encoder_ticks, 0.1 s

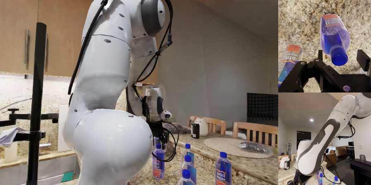R joints 5 4 24 -141 -9 159 24, 471 268 171, 23 7 -97, -26 97 1, 66. Camera -121 -284 452, 63 78 4, 78 -63 1
2109,2092,2323,444,1940,3854,2326,66

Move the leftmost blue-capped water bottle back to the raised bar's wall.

2108,2090,2321,442,1930,3855,2333,66
